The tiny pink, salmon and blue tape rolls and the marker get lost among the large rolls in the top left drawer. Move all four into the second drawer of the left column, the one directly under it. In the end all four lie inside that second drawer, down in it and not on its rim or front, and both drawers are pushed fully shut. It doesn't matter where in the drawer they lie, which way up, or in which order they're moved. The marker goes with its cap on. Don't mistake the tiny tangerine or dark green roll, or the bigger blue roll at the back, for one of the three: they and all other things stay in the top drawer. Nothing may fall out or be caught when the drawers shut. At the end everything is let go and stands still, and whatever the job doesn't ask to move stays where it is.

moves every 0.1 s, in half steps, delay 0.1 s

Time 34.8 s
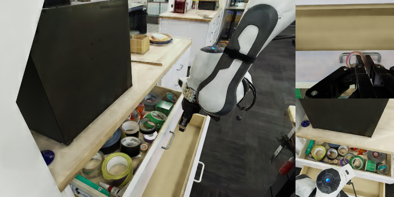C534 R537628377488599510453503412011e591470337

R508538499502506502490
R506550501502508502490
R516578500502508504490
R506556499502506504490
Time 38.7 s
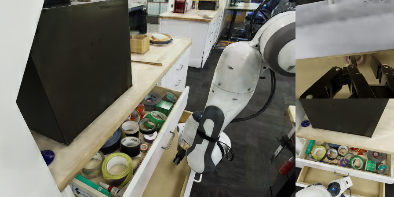C534 R537684380486598516442505419030e578523345

R516394480
R520384478500500500515
R520388482500498498515
R515390488498496498512
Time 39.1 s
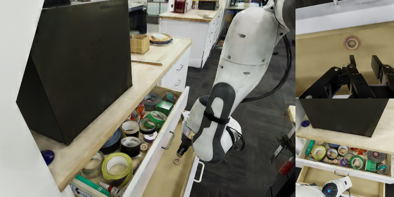C534 R539664377486598516442505419038e579503344

R512388497498496498500
R509386505496494498500
R507390505496492496500
R486394502496488496500
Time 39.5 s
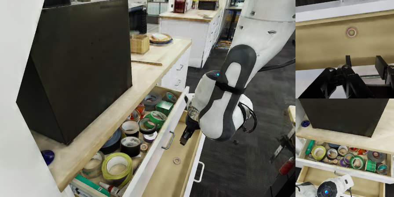C534 R540640377486598514445504417046e585481340

R468400499494484497500
R449432493494484497500
R443462498494484497500
R437482499496484496500
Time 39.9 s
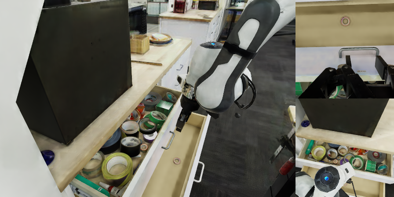C534 R532622377487599508454501411046e592467335

R462490498496490496500
R462494498496490496500e497508510
R449498497496486496500e492516515
R425498496494486499500
